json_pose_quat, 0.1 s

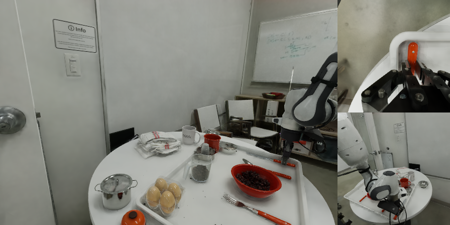R 445 -281 25, 0 0 -100, -8 100 0, 15. Camera 422 612 424, 62 -74 -24, -76 -64 3
{"arm": {"position": [0.445, -0.281, 0.025], "rotation": [0.002, -0.038, 0.999, -0.001], "gripper": 0.015}}

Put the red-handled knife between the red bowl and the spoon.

{"arm": {"position": [0.441, -0.271, 0.068], "rotation": [-0.001, -0.036, 0.999, 0.002], "gripper": 0.000}}
